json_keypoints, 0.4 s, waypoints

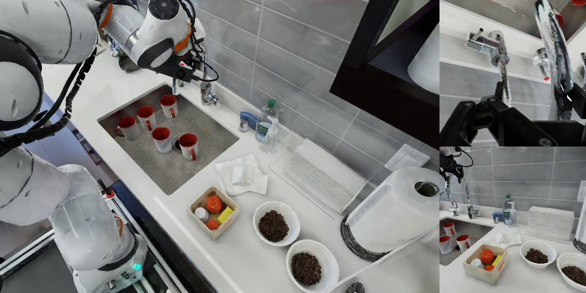R 515 297 498, 36 39 -85, -50 85 18, 74. Camera 76 -370 1047, 41 45 -79, 74 -68 0
{"arm": {"points": [472.1, 249.7, 599.3, 538.7, 256.7, 489.2, 491.7, 336.3, 505.9]}}

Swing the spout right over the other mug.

{"arm": {"points": [488.1, 226.6, 604.1, 555.6, 235.3, 494.7, 507.4, 313.8, 511.2]}}
